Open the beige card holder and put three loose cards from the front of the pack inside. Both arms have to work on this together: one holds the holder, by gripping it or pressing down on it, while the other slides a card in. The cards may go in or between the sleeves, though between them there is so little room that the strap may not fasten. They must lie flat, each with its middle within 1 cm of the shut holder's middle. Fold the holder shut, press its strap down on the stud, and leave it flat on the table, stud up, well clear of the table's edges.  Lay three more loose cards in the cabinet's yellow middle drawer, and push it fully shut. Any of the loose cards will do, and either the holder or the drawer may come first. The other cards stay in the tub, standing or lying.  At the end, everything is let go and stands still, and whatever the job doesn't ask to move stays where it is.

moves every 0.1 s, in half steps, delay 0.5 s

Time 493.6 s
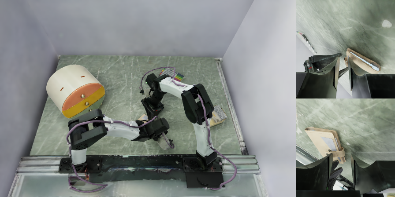C559 R512730357467591475574541553046 L519726346543578545445563445019

R477476476 L488520490493502506500
R477476476 L488520490493500506500
R474476473 L488520490493500506500
R471476469495500507500 L488520490493502506500
R468476466495500507500 L488520490493502506500
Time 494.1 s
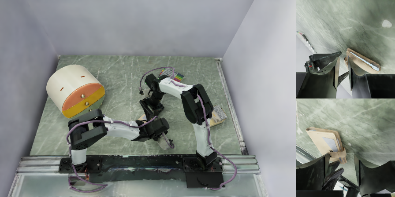C559 R511730357468591475574541554054 L520726346543578545445563445019

R465478462493500508500 L488520490493500506500
R463478461494500510500 L488520490493502506500
R465480462494500510500 L488520490493500506500
R473482469494500510500 L488520490493500506500
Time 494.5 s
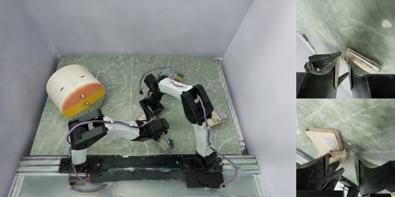C559 R511729356470592476575539554054 L520726346543578545445563445019

R478480476493500508500 L488520490493500506500
R483474489494502510500 L488520490493502506500
R483474489494502510500 L488520490493502506500
R483474489494502510500 L488520490493500506500
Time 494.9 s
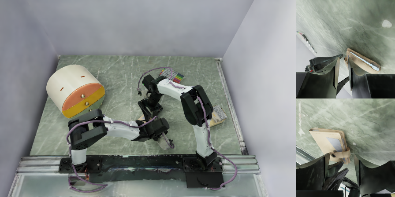C559 R509729354470592477575538554054 L520726346543578545445563445019

R483474489494502510500 L488520490493502506500
R484474491496502509500 L488520490493502506500
R484476491496502511500 L488520490493502506500
R482476494496502511500 L488520490493500506500
R484478493496500511500 L488520490493502506500
R484478493496500511500 L488520490493502506500
R484478493498500509500 L488520490493500506500
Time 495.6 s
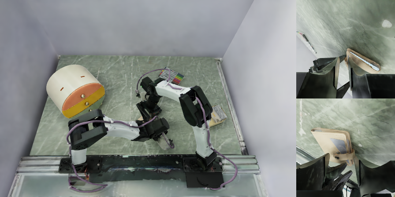C559 R508730352471593476575538555055 L520726346543578545445563445019

R489484496497500507500 L487520488493500508500
R496494499 L487520488493500508500
L488520490493500508500
R501506504 L488520490493500508500
R503506503 L487520488493500508500
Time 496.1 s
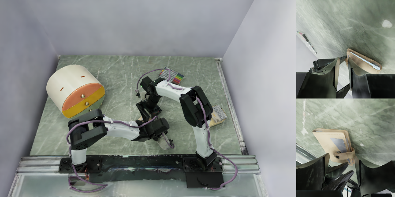C559 R507728352468591475574540554056 L520726346543578545445563445019

R503508503 L488520490493500508500
R503508503 L488520490493500508500
R503508503 L488520490493500508500
R503508503 L488520490493500508500
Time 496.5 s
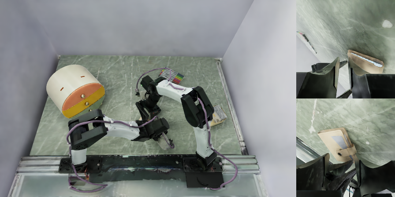C559 R505726351465590474573543552056 L520726346543578545445563445019

R503508503 L488520490493500508500
R503508503 L488520490493502508500
R504490511502500498492 L488520490493500508500
R508472519502500498492 L487520488493500508500
R507470513506502490484 L487520488493500508500
R521486504511506477484 L488520490493500508500
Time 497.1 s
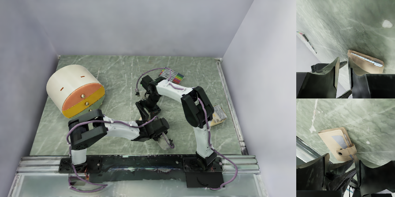C559 R505726351465590474573544553056 L520726346543578545445563445019

R531508491516510462484 L488520490493502508500
R533514491524514452484 L488520490493502508500
R535514499531518446484 L488520490493500508500
R538512506537520445484 L488520490493500508500
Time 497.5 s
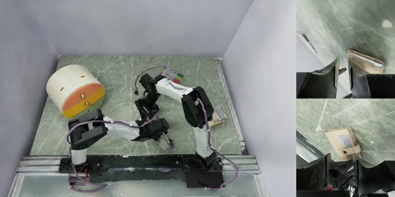C559 R502721352462589474571546554047 L520726346543578545445563445019

R542512513541524442487 L487520488493502508500
R541510518543524444489 L487520488493502508500
R541506528535520456492 L487520488493500508500
R544506535528518467500 L487520488493500508500
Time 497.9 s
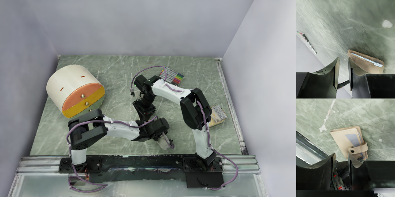C559 R500721347471593476574538555024 L520726346543578545445563445019

R547516539521514475500 L487520488493500508500
R547528539518512478500 L488520490493502508500
R544534535516510480500 L488520490493500508500
R546540531514508481500 L487520488493500508500
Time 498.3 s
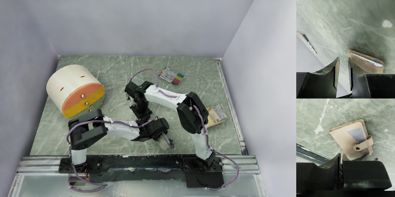C559 R499722343488598488582517555002 L520726346543578545445563445019

R548540531514508481500 L487520488493502508500
R549544528514508481500 L486520491493500508500
R547544529514508481500 L486520491493500508500
R547546529514508481500 L487520488493500508500
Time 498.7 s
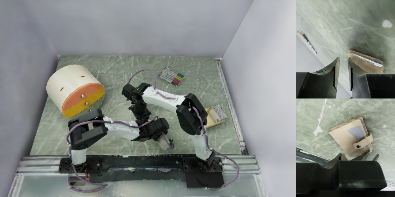C559 R499721343492599492584511553000 L520726346543578545445563445019

R547546529514508481500 L487520488493500508500
R547542529512508481500 L487520488493500508500
R547536529512506481500 L487520488493502508500
R546532531512506481500 L487520488493502508500
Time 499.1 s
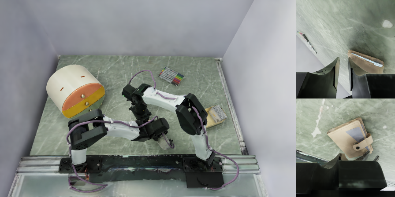C559 R499723342493599492584510553000 L520726346543578545445563445019

R545532529512506481500 L487520488493500508500
R547532529512506481500 L487520488493500508500
R547532529512506481500 L488520490493500508500
R542528526512506481500 L488520490493500508500
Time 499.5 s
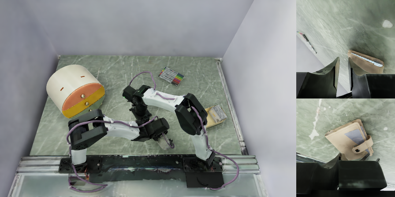C559 R500725342493599493585510552000 L520726346543578545445563445019

R532518526511504485500 L487520488493502508500
R521512522510504490500 L487520488493502508500
R513508514507502492500 L487520488493500508500
R513508512505502493500 L487520488493500508500
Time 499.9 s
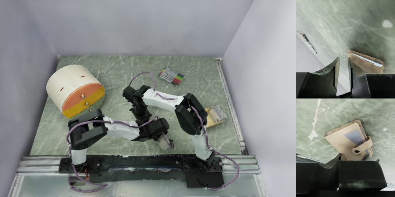C559 R500726342494600493585509552000 L520726346543578545445563445019

R513508512505500493500 L488520490493500508500
R513508512505500495500 L488520490493500508500
R512508510505500495500 L487520488493502508500
R510508510505500495500 L487520488493502508500
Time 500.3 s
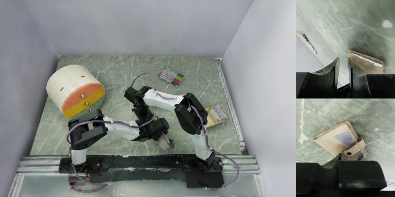C559 R503728344498600496586504551000 L520726346543578545445563445019

R510508510505500495500 L487520488493500508500
R510506510505500495500 L487520488493500508500
R512506510505500495500 L487520488493502508500
R510506510505500495500 L485520489493502508500
R512506510505500495500 L487520488493500508500
R512506510505498495500 L487520488493502508500
R507498505505500495500 L485520489493500508500
R502492500505502495500 L487520488493500508500
R500480502505502495500 L487520488493502508500
R501468504505500495500 L487520488493502508500
R504468511 L487520488493500508500
R504468518 L485520489493500508500
R501472514 L485520489493500508500
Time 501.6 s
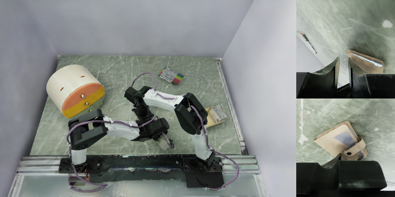C559 R503728344498600496587504550000 L520726346543578545445563445019

R501474516 L485520489493502508500
R504476520 L485520489493502508500
R504476520 L485522489493502508500
R501484516 L485522487493500508500
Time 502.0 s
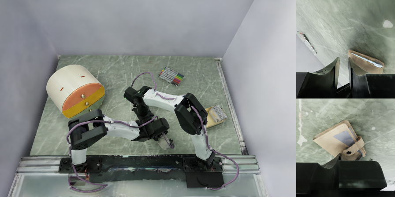C559 R504727345500600499587500549000 L520726347544578546445563445019

R501490514 L485522487491500508500
R501490512 L485520487493500508500
R500490510 L485520489493500508500
R502490510 L485520489493500508500
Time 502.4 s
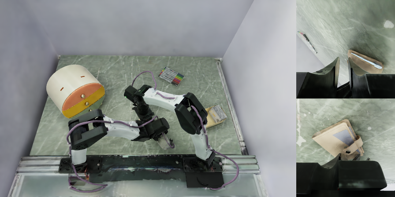C559 R505727346501600499587499549000 L520726347544577546445563445019

R502490510 L485520489493500508500
R502490508 L485520489493500508500
R502490508 L485520489493500508500
R502490508 L487520488493500508500
R502490508 L485520487493500508500
R499492504 L485520487493500508500
R498494500 L485520487493502508500
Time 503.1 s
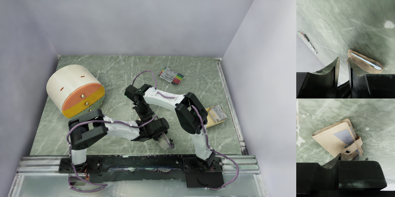C559 R505726347501600499587499549000 L520726347544577546445564446019

R496498499 L485520487493502508500
R496500499 L485520487493502508500
R496500499 L485520487491500508500
R496500499 L485520487491502508500
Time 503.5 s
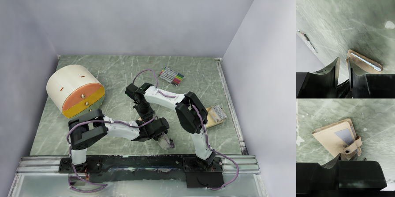C559 R506726348501600498587500550000 L520726347544577546446564446019

R496500499 L485520487493502508500
R496500499 L485520487493502508500
L485520487491502508500
L485520487491500508500
L485520487491500508500
L485520487493502508500
R490498494 L485520487491502508500
R481496490500504500500 L485520487491502508500
R482484492 L485520487491502508500
R483470496 L485520487491500508500
R491470496495502503500 L485520487491502508500
R499472494493502504500 L485520487491502508500
R503482485488500503500 L485520487491500508500
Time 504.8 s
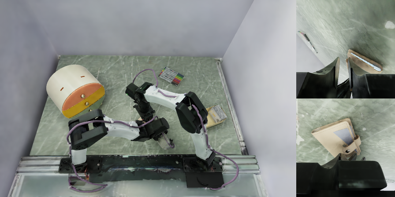C559 R506725348501600498587500550000 L520726347544577546446564446019

R505484487488500503500 L485520487491502508500
R504484489489500504500 L485520487491502508500
R502486489489498504500 L485520487491500508500
R499492488489498504500 L485520487491502508500
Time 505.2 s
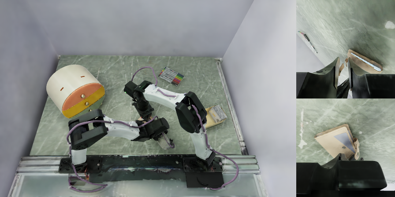C559 R504723352502600504587497549000 L520726347544577546446564446019

R497498486489496506500 L485520487491502508500
R494498483489496506500 L485520487491500508500
R491498479489496506500 L485520487491502508500
R493498477489498504500 L485520487491502508500
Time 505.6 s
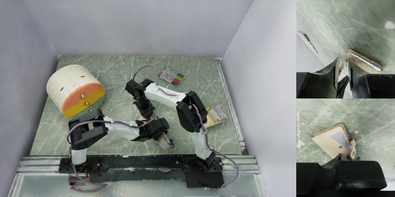C559 R506723353503600503588496547000 L520726347544577546446564446019

R493498475489498504500 L485520487491500508500
R493498475489498504500 L485520487491500508500
R493498475489498504500 L485520487491502508500
R493498475489498504500 L485520487491500508500
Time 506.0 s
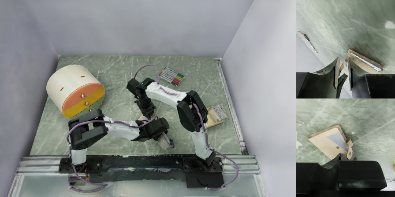C559 R507723355503600503588496548000 L520726347544577546446564446019

R493498479491498504500 L485520487491502508500
R494498483493498504500 L485520487491502508500
R499498488 L485520487491502508500
R500498492 L485520487491502508500
R503500495 L485520487491500508500
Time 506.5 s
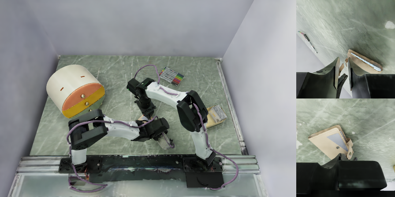C559 R507723354502600502588497548000 L520726347544577546446564446019

R503500497 L485520487491500508500
L485520487491502508500
L485520487491502508500
L485520487491500508500
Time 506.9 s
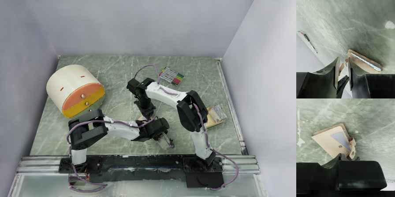C559 R506723353500600500588500548000 L520726347544577546446564446019

L485520487491500508500
L485520487491502508500
L485520487491502508500
R506496511 L485520487491502508500
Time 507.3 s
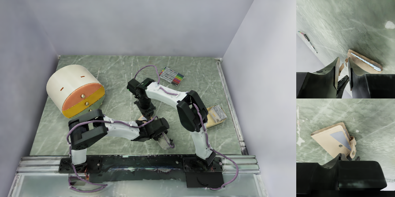C559 R506723352500600499588500548000 L520726347544577546446564446019

R514498519 L485520487491502508500
R522498528 L485520487491502508500
R528498533 L485520487491502508500
R530500536 L485520487491500508500
R528502535 L485520487491502508500
R524506534 L485520487491500508500
R521510532 L485520487491502508500
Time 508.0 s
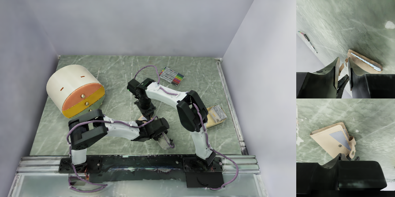C559 R507723353500600498587500549000 L520726347544577546446564446019

R519518531 L485520487491500508500
R516524527 L485520487491500508500
R515532523 L485520487491500508500
R511538522 L485520487491500508500
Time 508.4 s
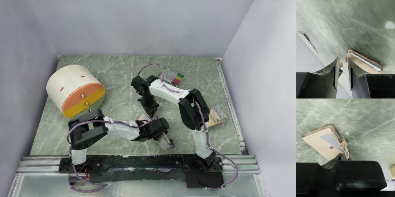C559 R511723357500600498587501549000 L520726347544577546446564446019

R507510523 L485520487491500508500
R505482522 L485520487491500508500
R510468528496502511500 L485492487491500508500
R512462536491500523500 L485466487491500508500
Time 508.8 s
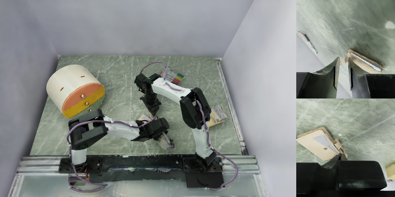C559 R514723359500600498587501549000 L520726347545577546446564446019

R511472532491500523500 L485466487491500508500
R511476532488500529500 L483456485485500516500
R504480530485496536500 L483444485479498519500
R503480534481494543500 L483446487473496524500
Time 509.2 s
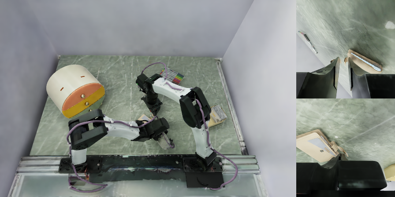C559 R516724361501600497587501550000 L520726347545577546446564446019

R506480540480494547500 L486450493471492525500
R503486532485496536500 L501452504483492514500
R499494523485494534500 L501456506486492513500
R495494515484494532500 L501454506488494511500
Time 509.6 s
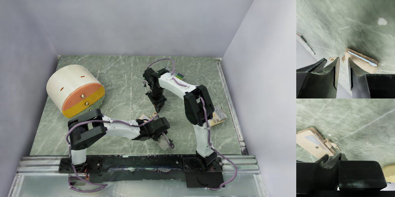C559 R520722364492599491587511547000 L518726345539582541441557443019

R492492518484494532500 L512448510491494508500
R496492519487496527500 L518444517496494501500
R498494517492498520500 L513448514491494506500
R492494510495498513500 L511452512484494512500
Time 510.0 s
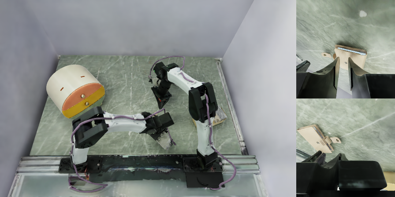C559 R523720369475595483584530546000 L514726341523594525434534433019

R488494509498498511500 L512452510479494517500
R488496511500500508500 L506456507476494520500
R490496510499500506500 L501454504485496514500
R492498510 L499454504495498505500
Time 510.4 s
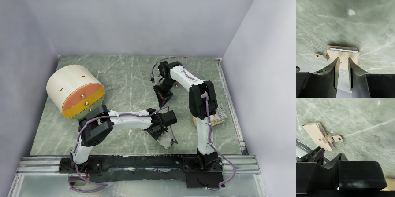C559 R524719370465591476578542545000 L512727339512598515433519429019

R495500507 L502452508
L514450515509502492500
L521450520512502487500
L525450523513502485500
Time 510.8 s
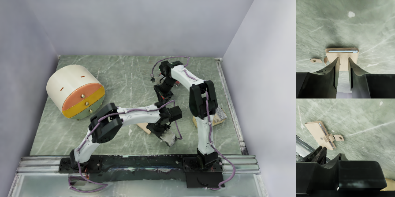C559 R523719371462589475577545546000 L513727339500600501434500425019

L525456523513502485500
L519462521512502487500
L514466515510502490500
L509474512509502492500
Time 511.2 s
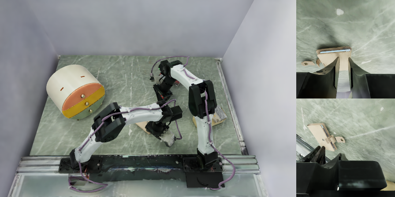C559 R522719371461588474576547546000 L510727337493600494435491424019

L508484510505502495500
L503496505
L500504502
L498508500
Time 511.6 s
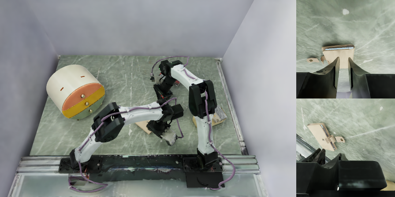C559 R522719371460588474576547545000 L512724338496600496435495424019

L498508498
L498508498
L498506498
L500506498
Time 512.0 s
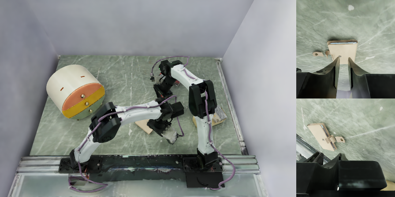C559 R522719372460588474576547545000 L513720340499600499435499424019

L500506498
L498506498
L498506498
R497500497492500512540 L503508503512498491500
R492500491485502526540 L508508510524498480500
R487498488479502537536 L513508514537498472500
R482498483474500542508 L527492519545498462500
R479500478471498547505 L544480525549498453500
R476500473469496548500 L551480526551498450500
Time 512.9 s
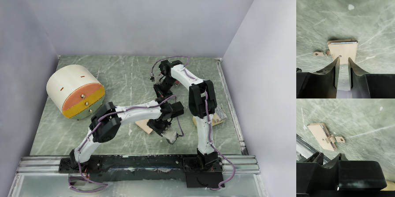C559 R522719372460588474576547545005 L513721340500600500434500425019

R477502476475498544500 L549486528551496450500
R482502481480498539500 L549488530553494450500
R484504485485500534500 L546494525545494453500
R487508486486500530500 L543496521538496459500
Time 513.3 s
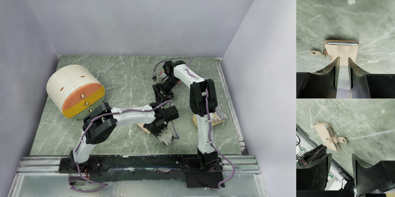C559 R522719372450581470571558541045 L510725341504599510434510425019

R489506486490500521500 L540500516527496465500
R491500488491500516500 L535510511516498472500
R493494487494500511500 L530512506510498479500
R495502487494500510500 L520520500505500485500
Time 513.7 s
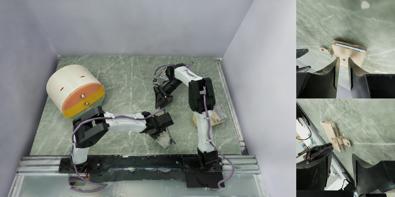C559 R520721370436566460557575532045 L512726344522592532438539432019

R495510485491500508500 L515526495502500489500
R497516484491502508500 L508532490501500494500
R497516484491502506500 L506534489
R497518484491502506500 L503534487
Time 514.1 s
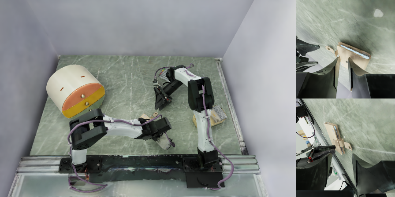C559 R519723369431559458551581531045 L515726345532584544444554437019

R495520487493502508500 L503532487
R495524487493502508500 L502532489
R495520487493502506500 L502532489
R497514488495500505500 L503532487
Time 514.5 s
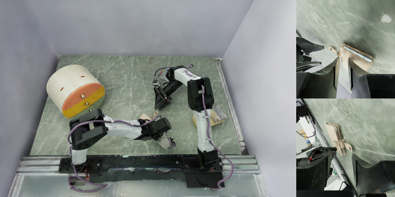C559 R519723369430558458549582530045 L517726346535581546446558439019

R497508488495500505500 L501532487
R497506488495500505500 L501532487
R497506488495502505500 L501530487
R497506488495502505500 L501530487494502499500
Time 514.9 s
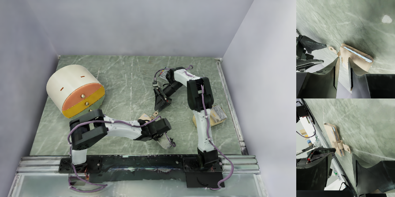C559 R519725369430557457549582529045 L517726346536581547447559439019

R497506488495502505500 L501532487494502499500
R497502495 L501532487494502499500
L501530487494502499500
L501530487494502499500
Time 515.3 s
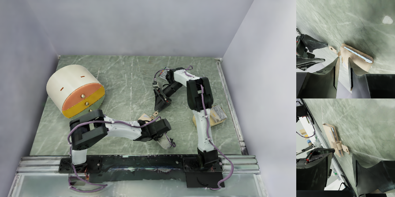C559 R519726369430557457549582529045 L517726346536580548447560440019

L501530487494502499500
L501530487494502499500
L501532487494502499500
R496502491 L501530487494502499500
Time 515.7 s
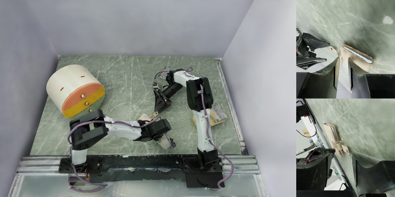C559 R518727367428555456547584527045 L517726346536580548447560440019

R490502484 L501530487494502499500
R483498477 L499532488492502502500
R481496479505498495500 L499530488492502502500
R481486486512494491500 L499532486492502502500
R479476490516490488500 L499532486492502502500
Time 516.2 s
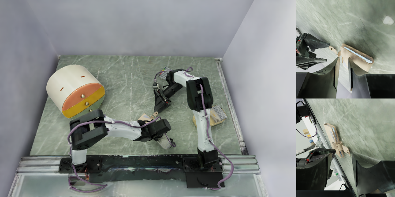C559 R518727367428554457547584527045 L517726346536580549448560440019

R480468492519490484500 L499530486492502502500
R484462491520492479500 L499530488494502501500
R484456491522496477500 L499530488494502501500
R483454487523498475500 L499530488492502502500
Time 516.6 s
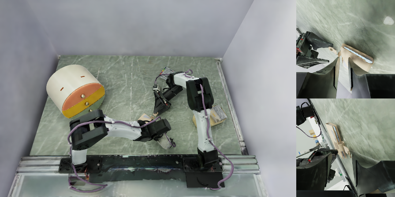C559 R517727364426550456546587521045 L517726346536579549448561440019

R483460485523498473500 L499530486492502502500
R480466484522500471500 L499530486492502502500
R479472480520500471500 L499530486492502502500
R479478480520502471500 L499530486492502502500
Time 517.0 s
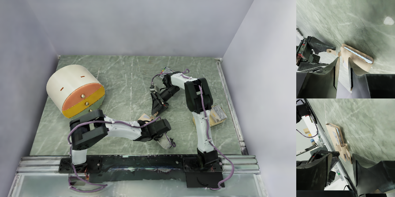C559 R514726362430555455549583526045 L517726346536579549448561440019

R479482480520502471500 L499530486492502502500
R480488482522504471500 L499530486492502502500
R480492484524504470500 L499530486492502502500
R478494484526504470500 L499530486492502502500
